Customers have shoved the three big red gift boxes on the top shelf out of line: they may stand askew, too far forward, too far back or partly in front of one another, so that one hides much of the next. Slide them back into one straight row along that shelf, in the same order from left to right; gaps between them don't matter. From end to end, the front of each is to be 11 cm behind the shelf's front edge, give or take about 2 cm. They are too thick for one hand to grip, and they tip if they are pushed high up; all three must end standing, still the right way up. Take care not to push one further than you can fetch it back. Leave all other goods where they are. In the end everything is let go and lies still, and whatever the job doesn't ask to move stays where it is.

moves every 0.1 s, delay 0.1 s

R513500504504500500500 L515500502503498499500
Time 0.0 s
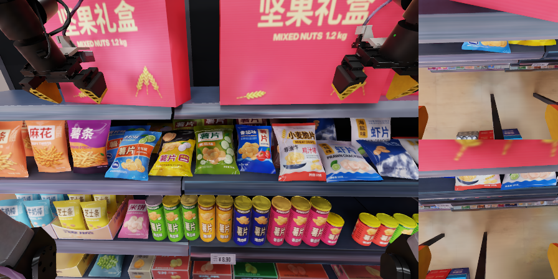C524 R583521351501589546600501495093 L424519358502586551600502493093

R527500508508500500500 L530499504506497499500
R538499511512500500500 L542498505509495498500
R525497511511498500500 L528492504510493499500
R522493513513495499500 L524488505513490499500
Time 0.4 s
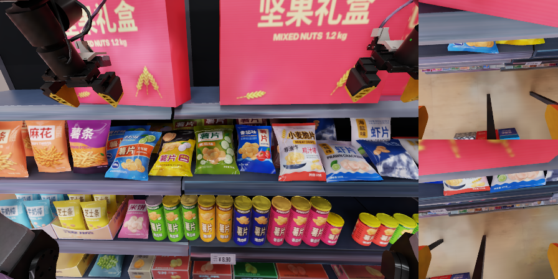C524 R592523351504587549599501489093 L435522359505586551599500490093

R525492513515493499500 L527488506515489499500
R535493512517494499500 L538490506517491500500
R525494511514494499500 L525489506515491499500
R523493515515492498500 L519486508518489499500
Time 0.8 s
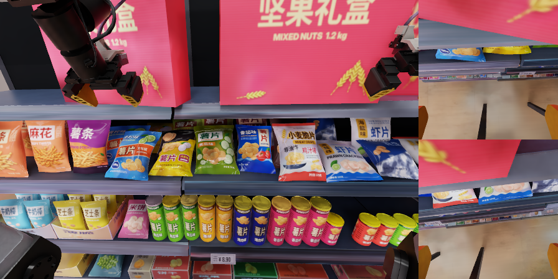C524 R603523353505582557599502489093 L447522359504581559600501492093

R527493517516492499500 L520485508520488499500
R536495516517494499500 L527486506521489499500
R540496520518494499500 L526484507523489498500
R537495524520493498500 L520482509524486498500
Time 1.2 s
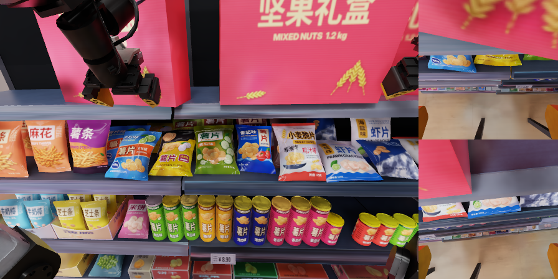C524 R613522355505575566599502490093 L457522359500573568600503496093

R535492526520492498500 L516481509524486498500
R534491531520493497500 L514480510525487498500
R533489536521493497500 L512480511525487498500
R530489537520494497500 L510481510525488498500
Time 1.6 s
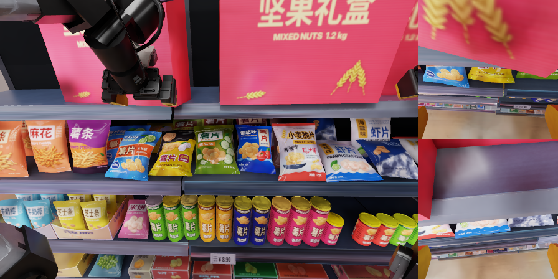C524 R625523362504564576600503492093 L465522360495560579600506502093

R524489541519495498500 L509479513525488498500
R519490543517496499500 L508480515525489498500
R515490544516497499500 L507479516523489498500
R508491534513497499500 L505482513519491498500
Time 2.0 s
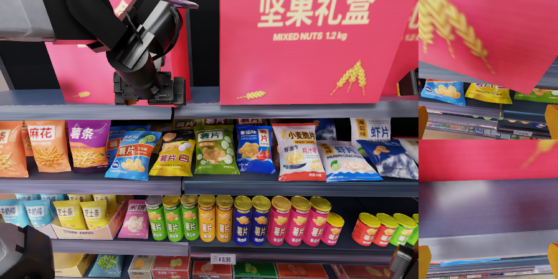C524 R634523373504553585600502494093 L470521363489545589599505509093

R502489532511496499500 L504484516516492499500
R498489528509497500500 L504488517514494501500
R497492528508497500500 L505491518512495502500
R498493526507497501500 L503492516510495502500
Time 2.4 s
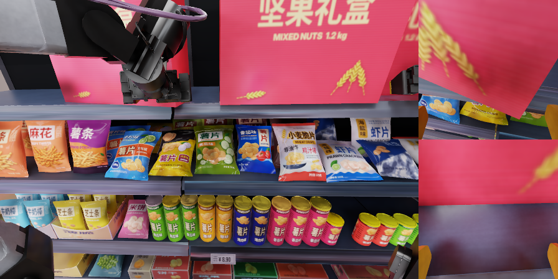C524 R636522381504547588600502495093 L472518368485533593599502515093

R500491522506498500500 L501491514509495502500
R501490519506498499500 L500491512508496502500
R500488517506498498500 L500493511508496502500
R500485517506499498500 L499495511507496502500
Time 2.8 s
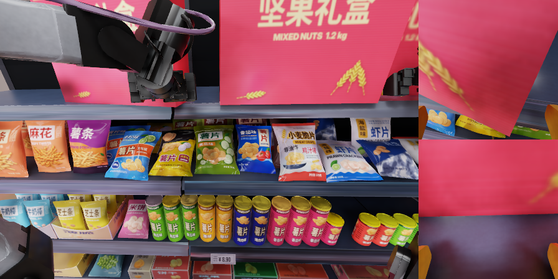C524 R635524386502546589600504496093 L474517371484526595599502516093

R501485517506499497500 L498496511506495502500
R502486517506499498500 L497496510506495502500
R502487513505500498500 L496496508505496502500
R502487510505500498500 L495497505503496501500
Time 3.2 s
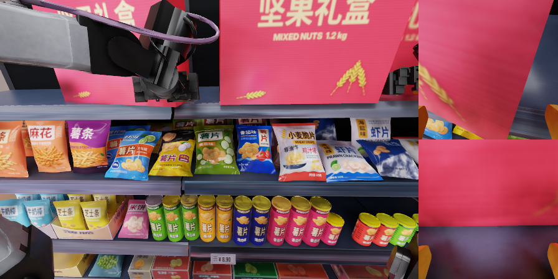C524 R635524389501544590600504497093 L475517373484522596599502516093

R502487508504500497500 L495497504502496501500
R502487508504500497500 L495497504502496501500
R501488508504499497500 L495497503502496501500
R501488508504499497500 L496497503502497501500
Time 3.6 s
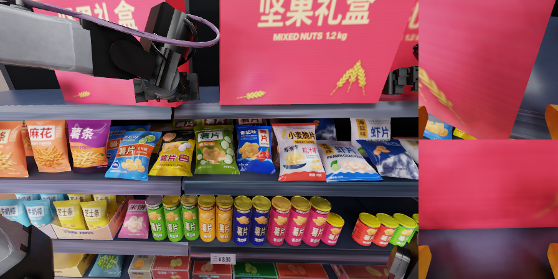C524 R635523389501543590600504497093 L475517374482521596598502518093

R501489507503499498500 L497497502
R501493504 L498498501
R501497502
hold
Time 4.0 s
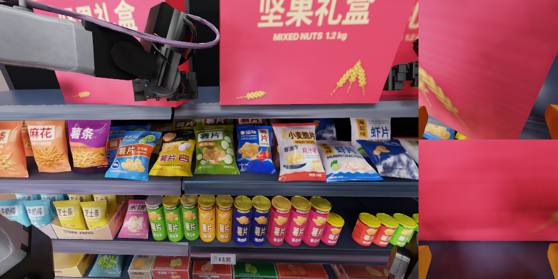C524 R635520391502540592600502497093 L474516374480519596598503520093

hold
hold
hold
hold
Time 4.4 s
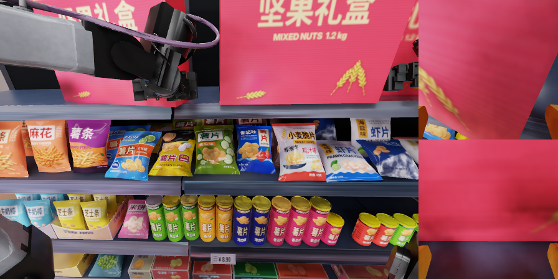C524 R635520391502540591600502497093 L474516374480519596598503520093

hold
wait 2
R499501502 L491501504
R499501506 L481501508
R499501509 L474500511
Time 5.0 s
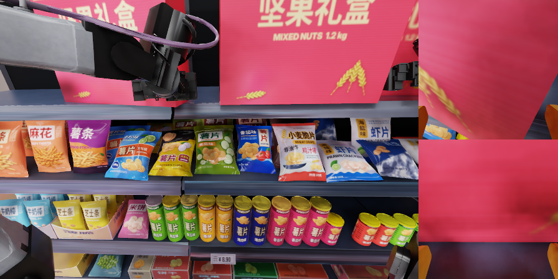C524 R636520392502540592600502497093 L472516375478519596598504521093

R499502510 L473497512500501498500
R500502510 L468495512
R501501510 L464494512501497500500
R502501510 L462495511501496501500
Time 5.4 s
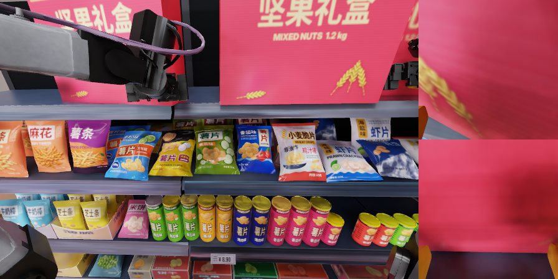C524 R635520395500540592600502499093 L466517380481521596598502519093

R503501510 L462494511501496501500
R502502511 L462494511501496501500
R502503512 L461493510502496501500
R501504510 L471493505502497501500
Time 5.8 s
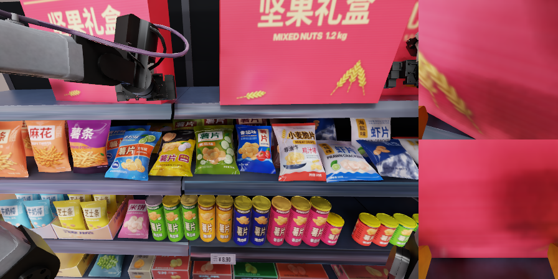C524 R636519397500540592600503498093 L457518386479522595598502521094

R500505510 L474492503502498500500
R499506510 L476492503502498500500
R499506510 L474492504502497500500
R499506509 L478492501502496500500
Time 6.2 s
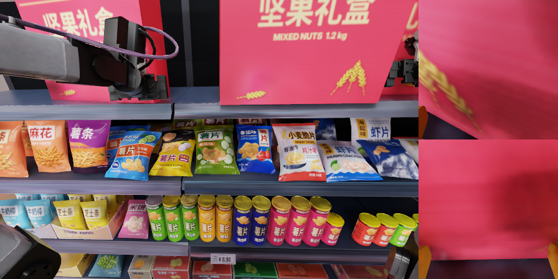C524 R636519399501539592600502498093 L451518388479522595598503521094

R499507509 L480492500503496500500
R499507509 L481492500503496500500
R499508509 L480492501503496500500
R499508509 L479492501502496500500
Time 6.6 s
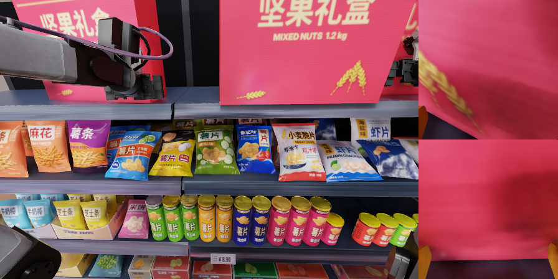C524 R636518400501539592600502498093 L448518390479522595598503521094

R499508509 L479492501502495500500
R499508509 L479492501502495500500
R499508508 L481492500503495500500
R499508507 L483492499503495500500
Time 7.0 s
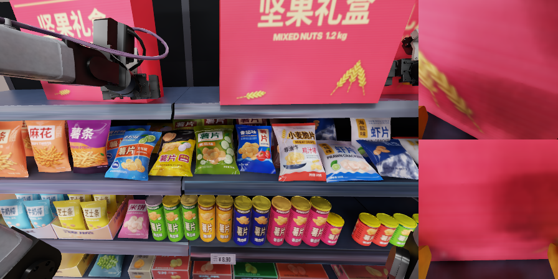C524 R636518401501539592600502499093 L445518391479522595598503521094

R499509506 L485492499502495500500
R499509506 L487492498503495499500
R499509505 L487493498503495499500
R499508505 L487493498502495500500
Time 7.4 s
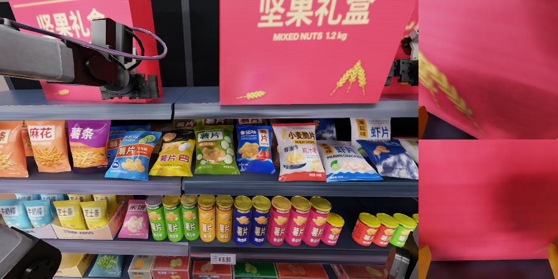C524 R636518401501539592600502498093 L445518391478522595598503521094

R499507503 L488493498502496500500
R500505502 L491493498502496499500
R501503500 L495493497502497499500
R501502499 L497494497
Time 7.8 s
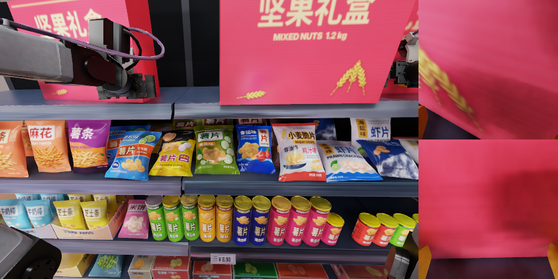C524 R635520403501540592600502498093 L442518391476522595597503524094

L497494497
L498494498
L499495498
R501501499 L500495499
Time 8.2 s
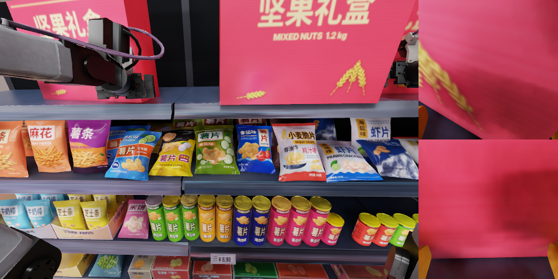C524 R635520403501540592600502498093 L441518391474521594597504525094

L501495499
R501502499 L502496500
R501501499 L502496500
L502496500
